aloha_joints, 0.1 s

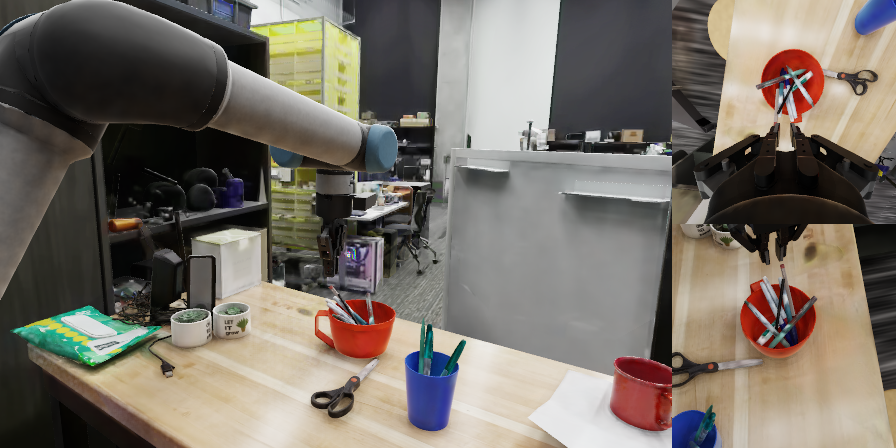R joints -184 -60 72 -102 -89 70, 700 85 166, -1 2 -100, -96 -27 0, 17. Camera -40 -407 426, 82 54 -19, 55 -84 2
[-3.216, -1.053, 1.263, -1.775, -1.558, 1.224, 0.20]

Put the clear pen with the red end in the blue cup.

[-3.180, -1.010, 1.226, -1.787, -1.573, 1.248, 0.20]
